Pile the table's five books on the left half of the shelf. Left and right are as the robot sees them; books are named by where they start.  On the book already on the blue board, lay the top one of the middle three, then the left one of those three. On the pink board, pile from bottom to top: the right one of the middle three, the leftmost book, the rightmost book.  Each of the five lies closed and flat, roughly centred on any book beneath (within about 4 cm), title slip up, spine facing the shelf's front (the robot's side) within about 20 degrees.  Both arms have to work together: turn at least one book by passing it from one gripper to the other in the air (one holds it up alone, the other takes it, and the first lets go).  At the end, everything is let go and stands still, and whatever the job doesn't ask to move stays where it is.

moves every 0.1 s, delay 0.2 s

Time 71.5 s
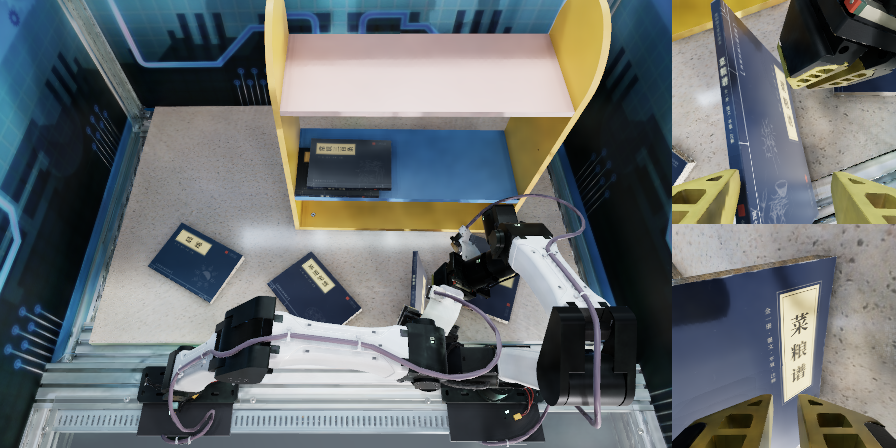C560 R554720341441581494580557480015 L539707324518571568591515461046

R498469492491500491521 L494519491494501507500
R495469490490501491520 L494519491494501507500
R483479494492501493525 L494519491494501507500
R476494498494502495515 L494519491494501507500
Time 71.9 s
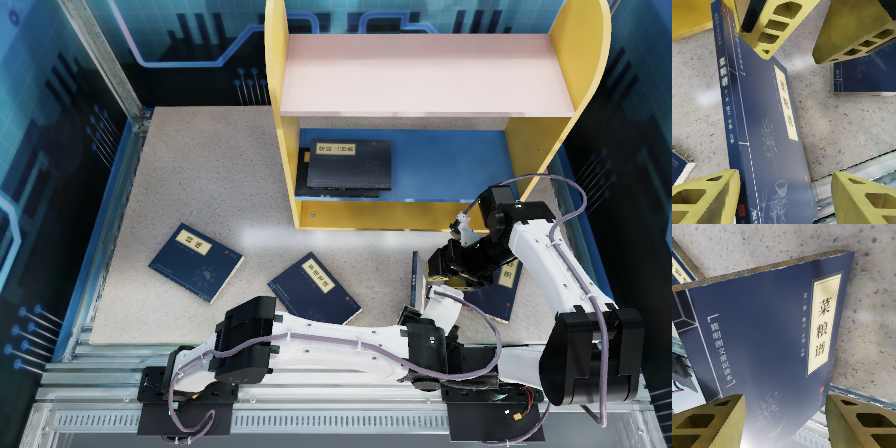C560 R552710342446584490584551480044 L539707324518571568591515461046

R476516498493503495512 L494519491494501507500
R479527505496504496500 L494519491494501507500
R487533510499504496500 L494519491494501507500
R492534512502504497500 L494519491494501507500
